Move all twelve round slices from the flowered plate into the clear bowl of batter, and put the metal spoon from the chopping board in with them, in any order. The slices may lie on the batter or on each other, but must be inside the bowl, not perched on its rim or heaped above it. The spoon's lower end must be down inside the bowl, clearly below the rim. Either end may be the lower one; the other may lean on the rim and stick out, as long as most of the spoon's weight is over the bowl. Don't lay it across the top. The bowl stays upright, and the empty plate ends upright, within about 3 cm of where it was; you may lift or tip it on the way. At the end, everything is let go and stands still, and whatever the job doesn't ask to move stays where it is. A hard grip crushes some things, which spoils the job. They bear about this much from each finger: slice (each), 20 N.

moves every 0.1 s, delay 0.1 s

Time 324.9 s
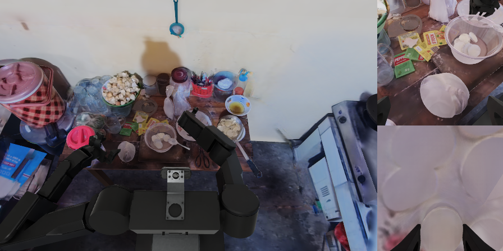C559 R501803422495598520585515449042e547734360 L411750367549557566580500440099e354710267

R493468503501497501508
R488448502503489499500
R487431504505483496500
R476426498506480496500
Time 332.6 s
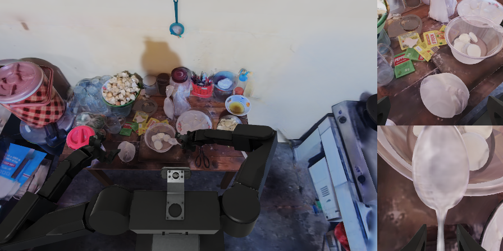C559 R493791386444582514513492599031e581708360 L411750367549557566580500440099e354710267

R494499500
R497499501
R499500501500500500470
R499500501501500500470
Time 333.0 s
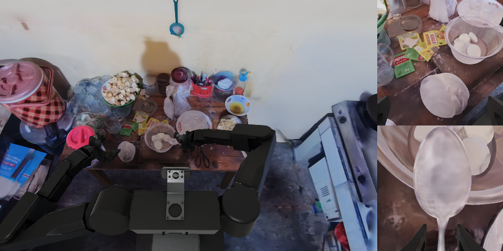C559 R491791386444582514512492599016e580709361 L411750367549557566580500440099e354710267

R499499500500500500484
R499499499500500500495
R499499500500499500495
R499499499500499501495
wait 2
R499495500
R497490500
R498479500500499499495
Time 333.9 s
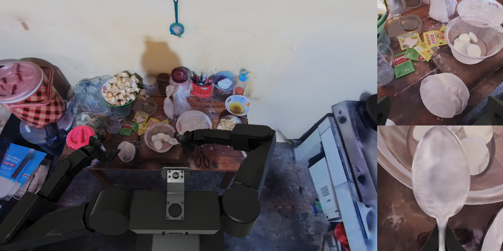C559 R491791386444582514512492599006e580707361 L411750367549557566580500440099e354710267

R500471499499499497495
R493452504500497497495
R487439507501497497495
R471433512502496496495
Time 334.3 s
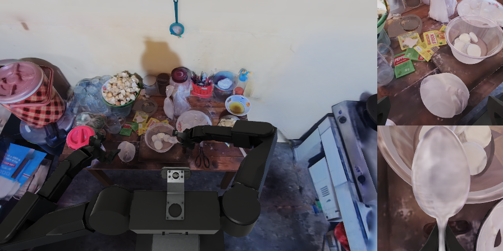C559 R492780387452587510512496599006e577700363 L411750367549557566580500440099e354710267

R455433509500494496495
R445448510501494496495
R447464519502497495495
R459487519500500495495e455496510
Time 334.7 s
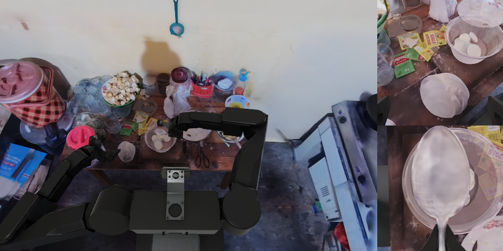C559 R473762388459591503504498600006e564690368 L411750367549557566580500440099e354710267

R465498519501500497495e460504507
R472518517500500497495
R476539513498500495495
R483550507498500494495
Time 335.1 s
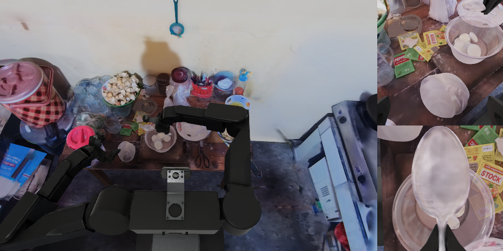C559 R459766393463593502501498600006e547692371 L411750367549557566580500440099e354710267

R493553507498500493495
R502540508499500494495
R504528510500501495495
R504515506e496512498
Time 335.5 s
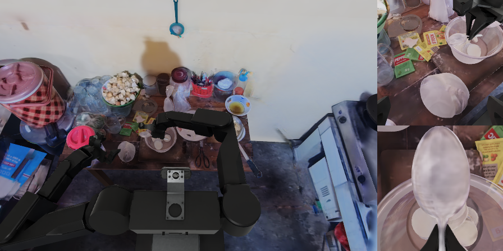C559 R457782393470595499499501600006e537701370 L411750367549557566580500440099e354710267

R503510505e500510499
R501506501
R501500503
R500497504501501501521
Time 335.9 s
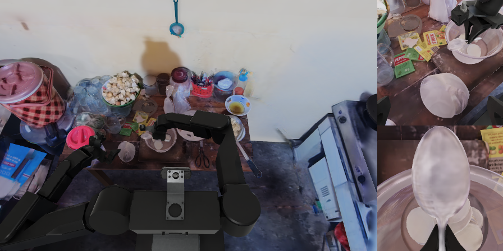C559 R458786393472596499499501600006e535703370 L411750367549557566580500440099e354710267

R500497504501501501521
R500498502500500501517
R500498503
R501498503
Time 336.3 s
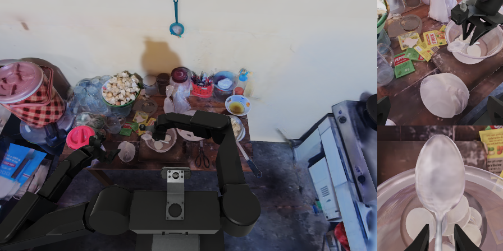C559 R457785394472596499499501600025e535703370 L411750367549557566580500440099e354710267

R501499503
hold
R502500501
R501500502
hold
R502493501
R503486500
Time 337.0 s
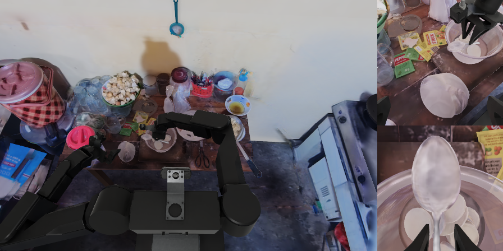C559 R457785394472596499500501600025e536702370 L411750367549557566580500440099e354710267

R506471499
R510457499
R522448501
R531448498
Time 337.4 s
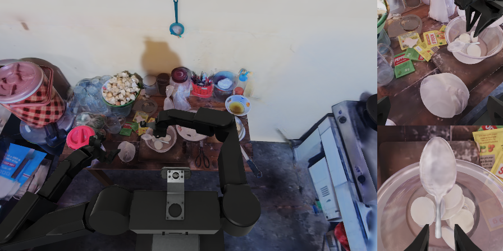C559 R461773395472596499501501600025e543697370 L411750367549557566580500440099e354710267

R545460494501498500540
R552468493501498500540
R558477490500499500540e561489488
R559481490499499501540e562493484
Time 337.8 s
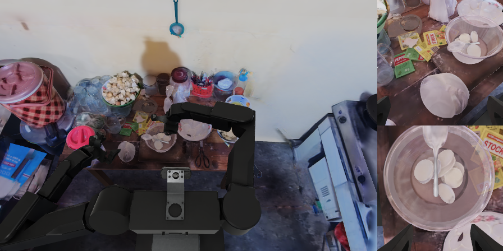C559 R484760394472596500501501600079e564689368 L411750367549557566580500440099e354710267

R546488490499498502529
R536494492500499500513
R516494493
R506494495
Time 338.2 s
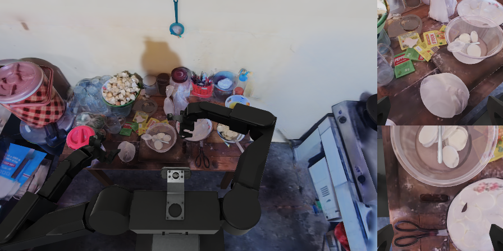C559 R496759392471596499502502600099e576688364 L411750367549557566580500440099e354710267

R500495497
R500496497
R500496497
R500496497
R501497498
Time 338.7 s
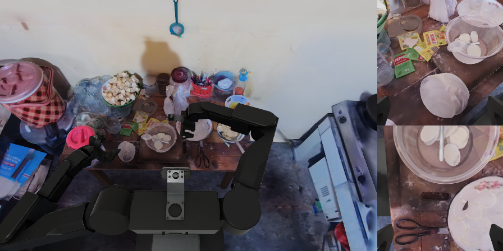C559 R495758392471596499501501600099e577687364 L411750367549557566580500440099e354710267

R502499499
hold
hold
hold
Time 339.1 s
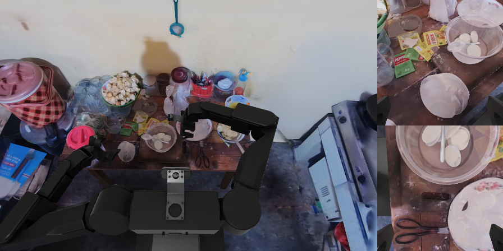C559 R496757392471596499500501600099e577687364 L411750367549557566580500440099e354710267

hold
hold
hold
hold
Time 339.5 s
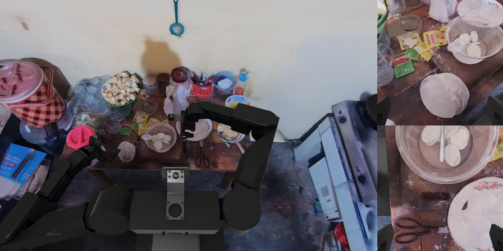C559 R496757392471596499501501600099e577687364 L411750367549557566580500440099e354710267

hold
hold
hold
hold
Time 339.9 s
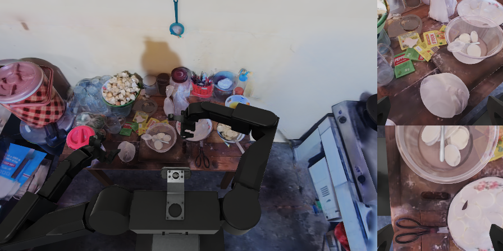C559 R496757392471596499501501600099e577687364 L411750367549557566580500440099e354710267

hold
hold
hold
hold
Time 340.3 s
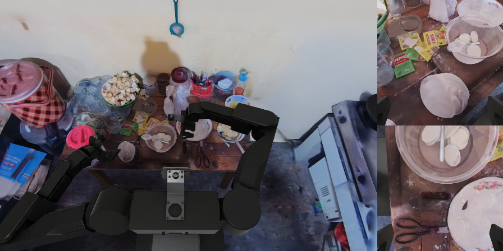C559 R496757392471596499501501600099e577687364 L411750367549557566580500440099e354710267

done
